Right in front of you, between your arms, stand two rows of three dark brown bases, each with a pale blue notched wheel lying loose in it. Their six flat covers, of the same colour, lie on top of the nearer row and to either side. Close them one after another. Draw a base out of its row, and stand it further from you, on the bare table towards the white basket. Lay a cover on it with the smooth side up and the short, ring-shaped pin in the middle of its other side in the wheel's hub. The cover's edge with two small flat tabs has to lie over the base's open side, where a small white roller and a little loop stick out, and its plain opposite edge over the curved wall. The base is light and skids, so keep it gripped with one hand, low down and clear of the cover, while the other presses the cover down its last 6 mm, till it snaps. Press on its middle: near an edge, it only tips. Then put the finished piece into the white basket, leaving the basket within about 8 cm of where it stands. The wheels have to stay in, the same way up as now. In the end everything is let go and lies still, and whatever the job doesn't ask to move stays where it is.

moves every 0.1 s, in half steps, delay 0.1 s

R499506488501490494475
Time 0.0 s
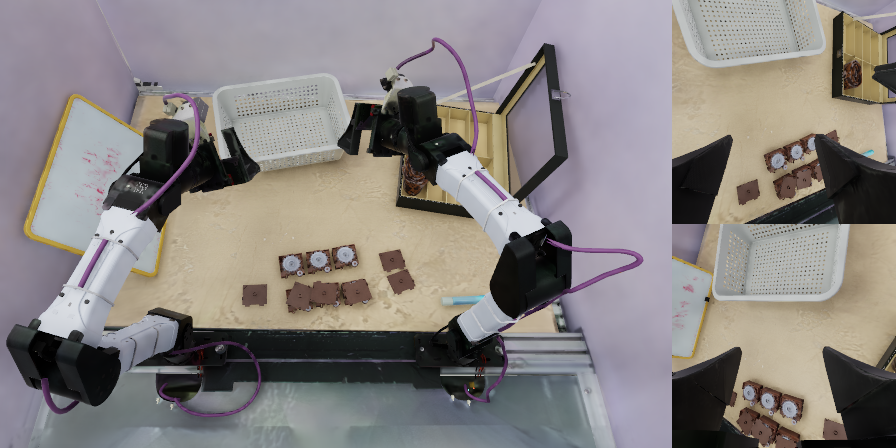C562 R523684396451553569586540531089 L463679373538554575588454489090

R496512476501482490475
R493528445502460478482
R488542416503442468500
R486548392506424460500
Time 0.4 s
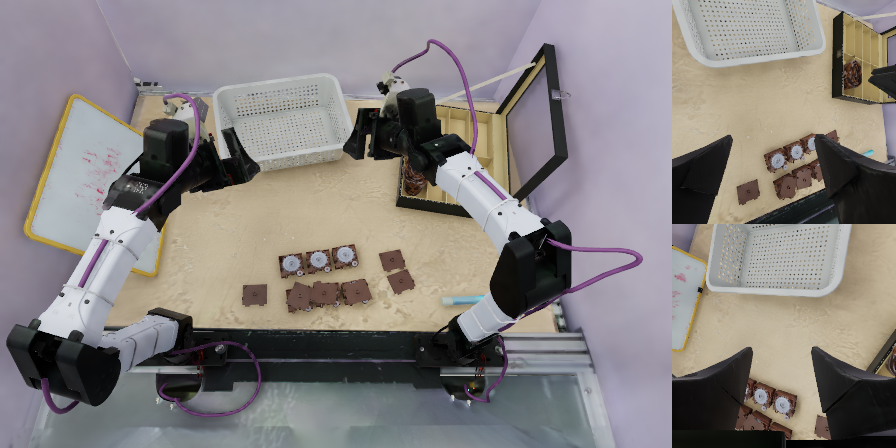C562 R524689392449558564586533540065 L463679373538554575588454489090

R482542378508414457500
R464542370510406459500
R456548369510404459500
R430562373512404463500
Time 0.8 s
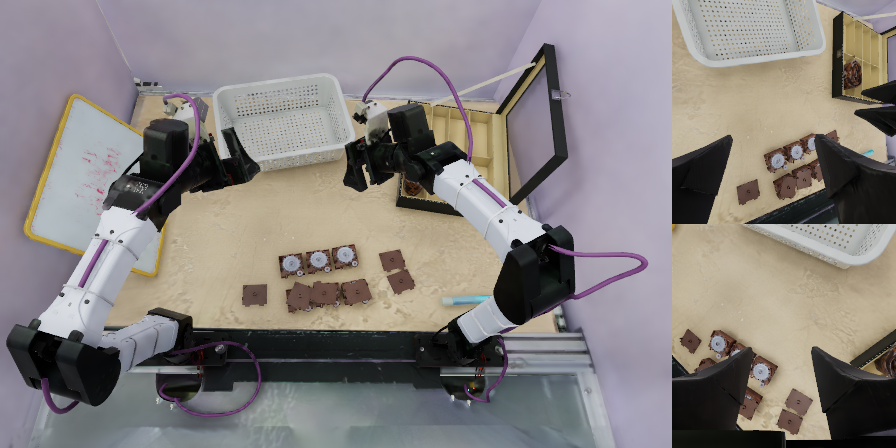C562 R521696377441568544569514571065 L463679373538554575588454489090

R408572375511406465500
R385580382513408469500
R372592389511410471500
R375598402513416473500
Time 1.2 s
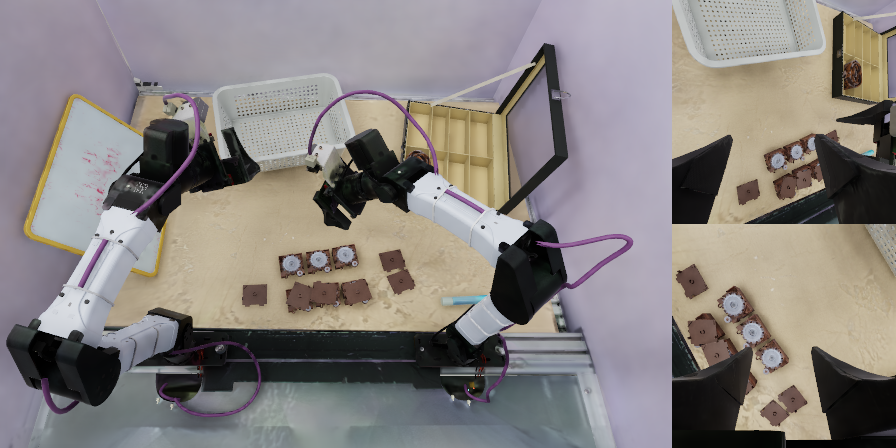C562 R507705361438576522536502593065 L463679373538554575588454489090

R374588413516420475500
R390570437519434486500
R404560457519446492500
R440548480514466499500
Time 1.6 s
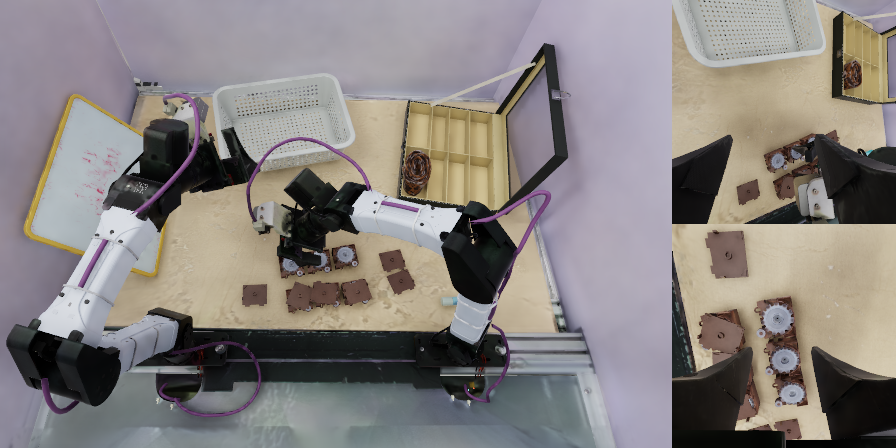C562 R488724345447585499493497600065 L463679373538554575588454489090

R462536500512482503500
R473512509509490507500
R477498508507494509500
R486498501506496505500
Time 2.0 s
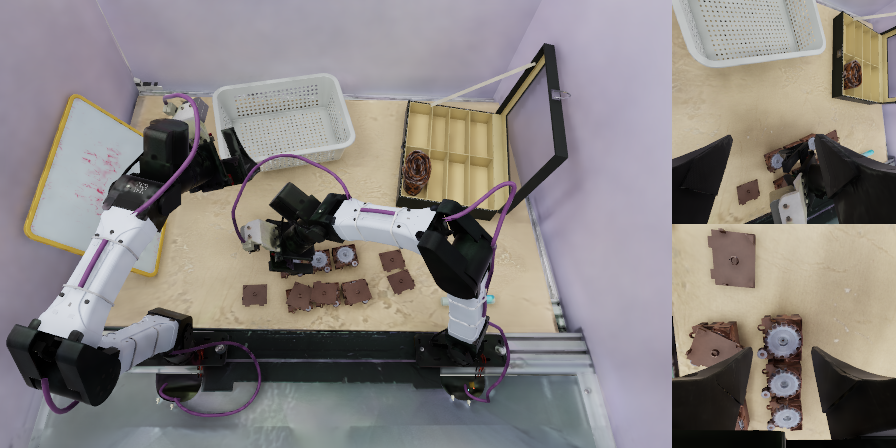C562 R485729345447585498486493599065 L463679373538554575588454489090

R488500497
R490500495
R492502495
R493502493
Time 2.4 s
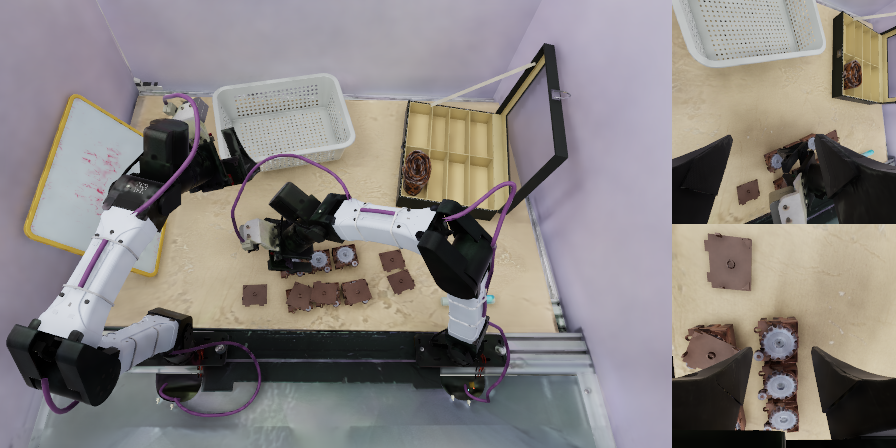C562 R484728346447585500486492599065 L463679373538554575588454489090

R494502495
R498502496
hold
hold
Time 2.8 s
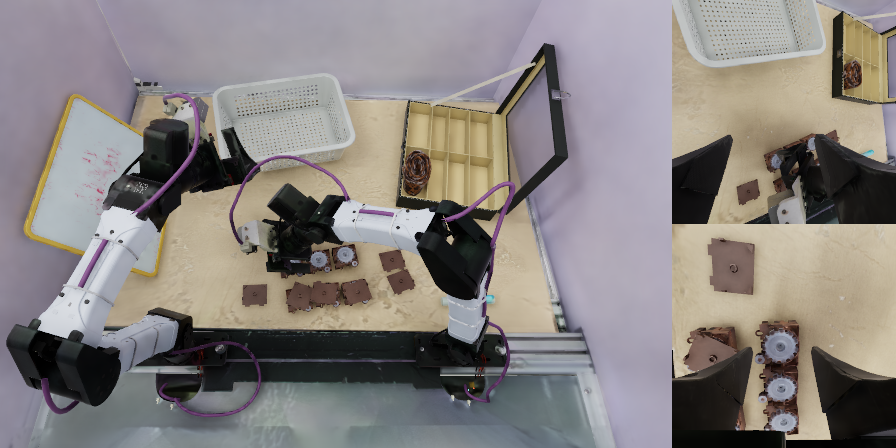C562 R483728345446584499485491599065 L463679373538554575588454489090

hold
R502508498498500498500
R502514498
R502530496495500493500
R502540496493500491500
R500546496493500491500
R498544498493500491500
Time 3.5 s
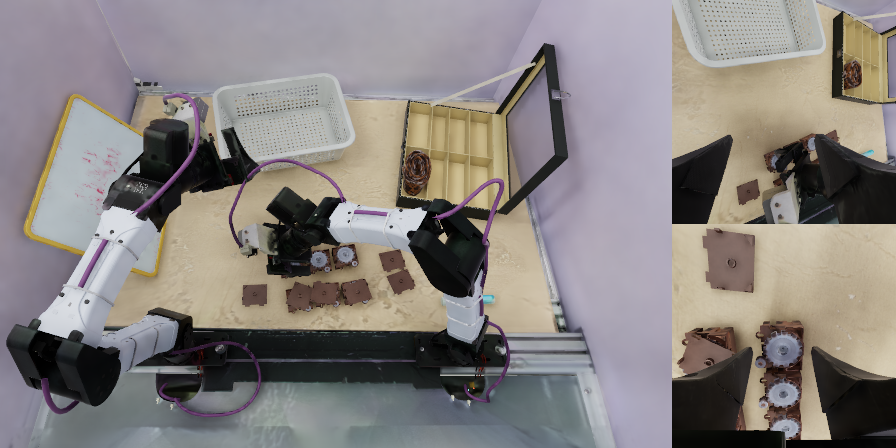C562 R484735344451587497485495599065 L463679373538554575588454489090

R494528501494500495500
R492516503
R487500505
R485488507
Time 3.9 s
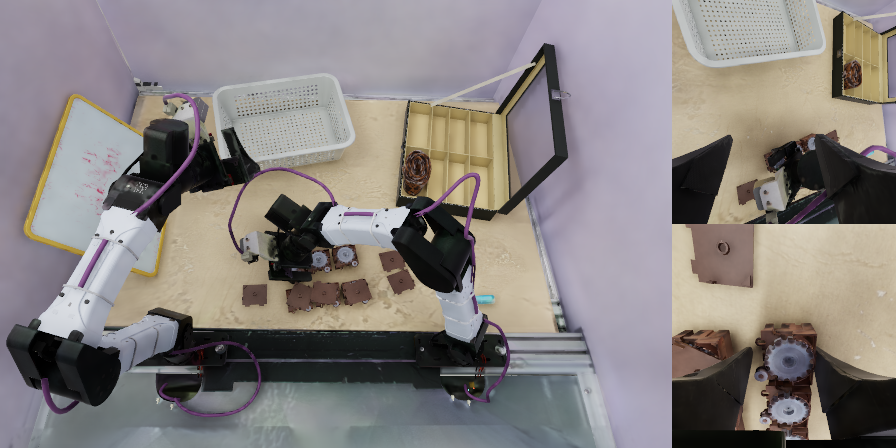C562 R485741344455589494485499599065 L463679373538554575588454489090

R485486507
R487486505
R487486505
R487486505
R489488505500500502460
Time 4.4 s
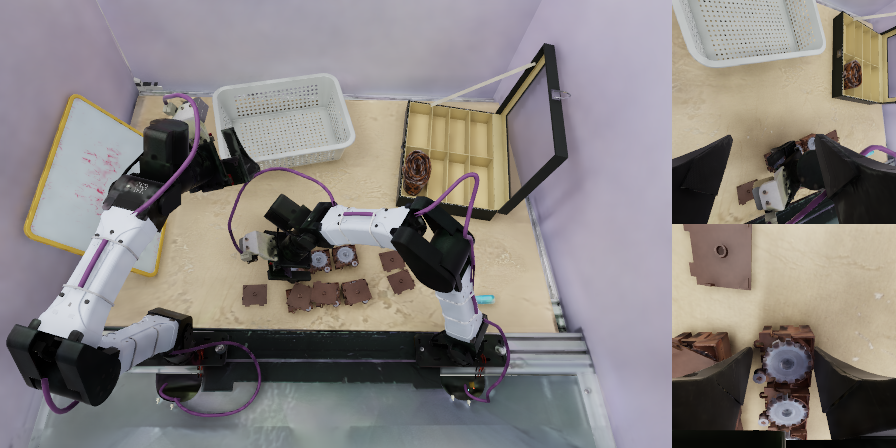C562 R484740344453588495485498599065 L463679373538554575588454489090

R494492501500500502460
R500498498498500500460
R507502495496500498460
R503496494498500498460 L487502493496500502486
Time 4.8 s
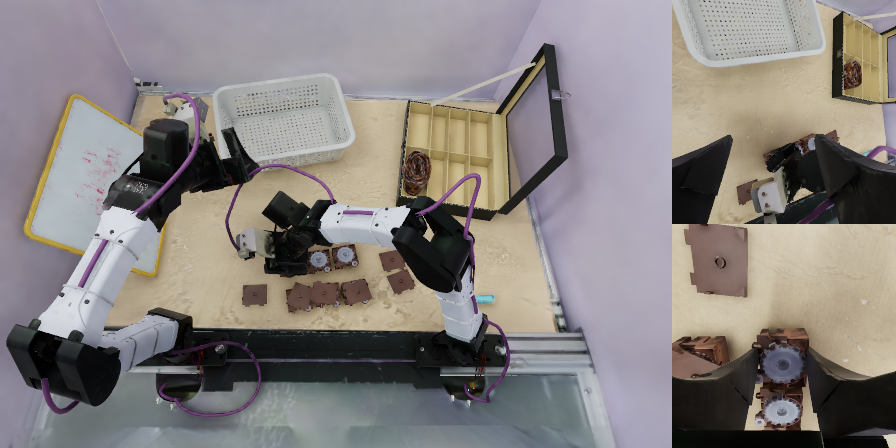C562 R483739345452588496485497599049 L463679373538554575588454489090

R501490494498500500460 L475504484494500503486
R494470495502500504490 L447510465483500506490
R488450499505500509490 L423512446479502508500
R485428507507508515490 L395514422469506511500
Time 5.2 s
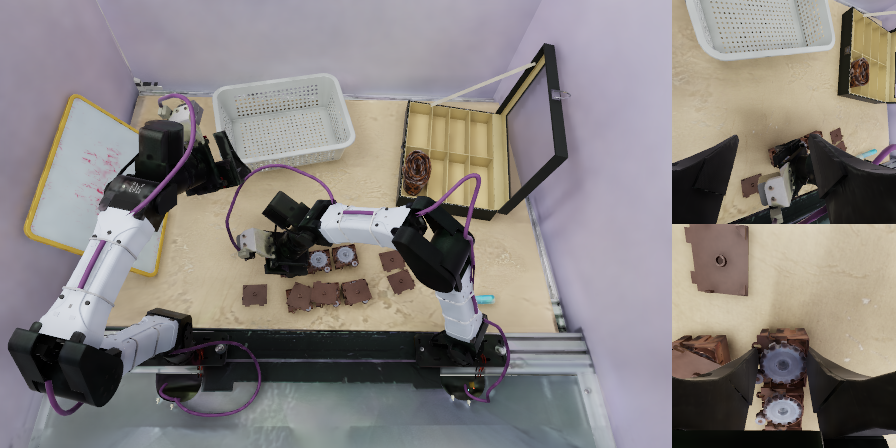C562 R483739345453588495485497599049 L456682370533561572590456496076

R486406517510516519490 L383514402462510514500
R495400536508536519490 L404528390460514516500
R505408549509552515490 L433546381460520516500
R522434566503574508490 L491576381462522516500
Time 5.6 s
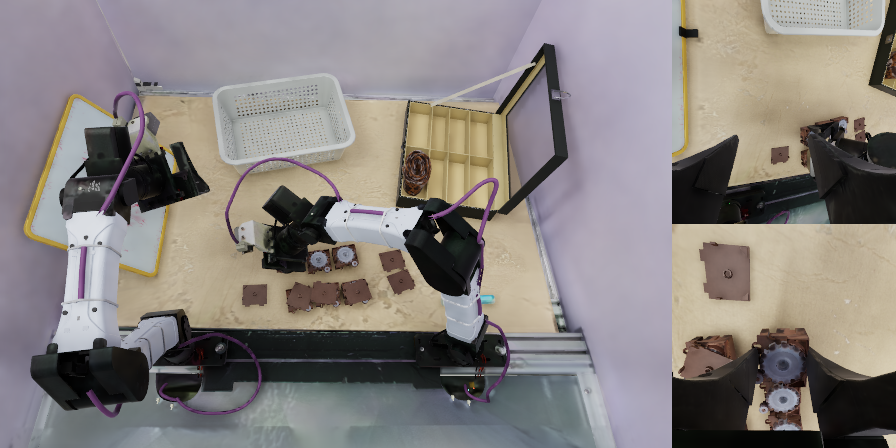C562 R482731346447585500491495599049 L438684361525573564592462507076

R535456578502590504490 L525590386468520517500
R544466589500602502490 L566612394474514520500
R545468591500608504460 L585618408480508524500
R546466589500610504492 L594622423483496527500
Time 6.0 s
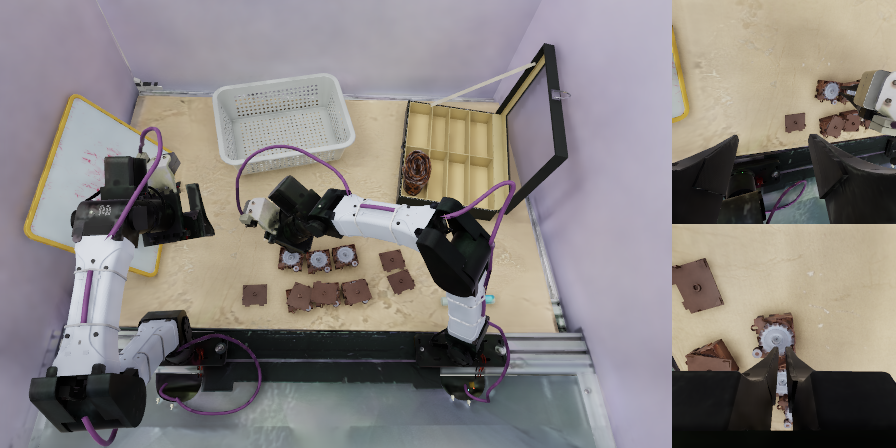C562 R486728353452586516527497596006 L443699343526584549596471499076

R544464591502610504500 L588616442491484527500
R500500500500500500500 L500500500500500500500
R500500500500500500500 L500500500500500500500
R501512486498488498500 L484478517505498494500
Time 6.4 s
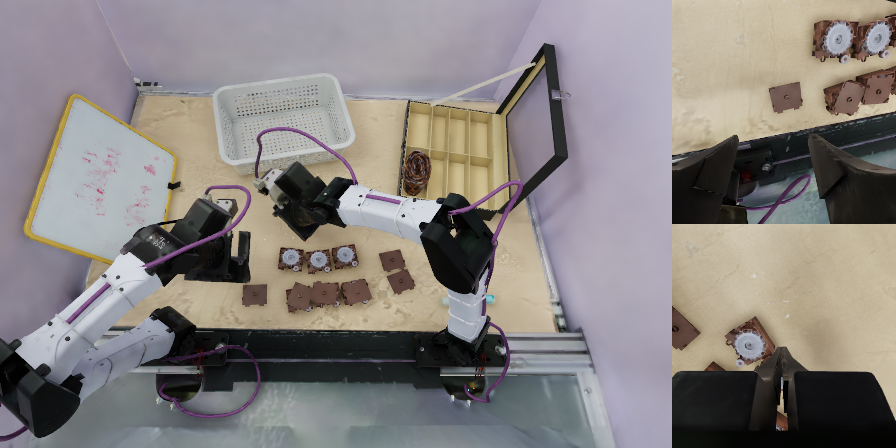C562 R489725360457586529554499584000 L452711335519589541598480500076

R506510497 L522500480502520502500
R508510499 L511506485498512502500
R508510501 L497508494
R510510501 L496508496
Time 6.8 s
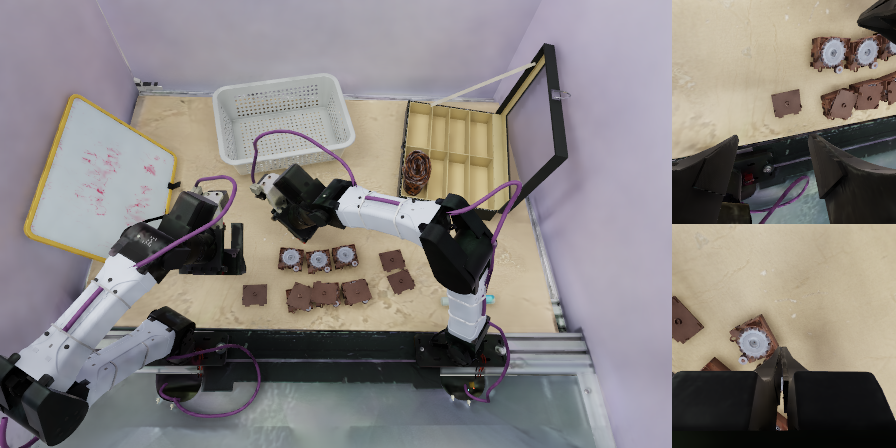C562 R489725360457586528554499584000 L455710332524588540597479489076

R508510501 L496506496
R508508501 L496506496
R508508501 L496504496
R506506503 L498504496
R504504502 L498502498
